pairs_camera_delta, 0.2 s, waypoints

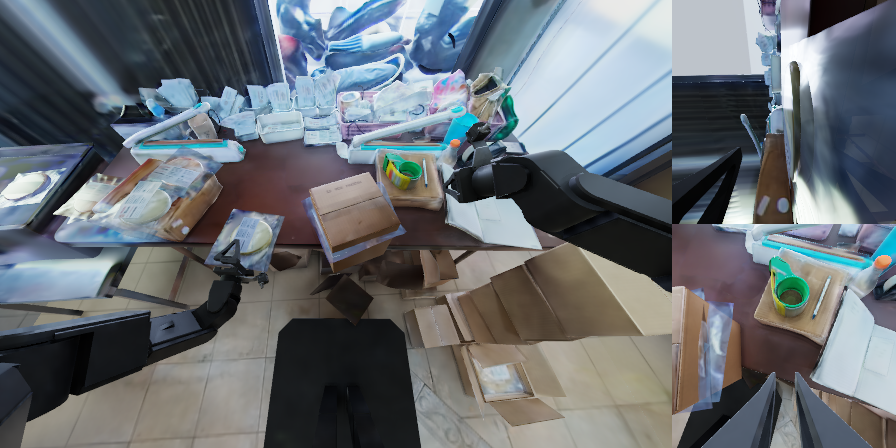R 268 -87 461, -15 -7 99, 97 -23 13, 19. L -295 81 620, 5 -83 55, -1 55 83, 89. Base. Camera 596, 0 -50 -87

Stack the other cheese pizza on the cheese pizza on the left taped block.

R: position x=+0 y=+0 z=+0 grip=+1 | L: position x=-1 y=-5 z=+3 rotation rx=-0.1 ry=+0.0 rz=+0.0 grip=+1 | base forward=+0 left=+0 turn_left=+0.0
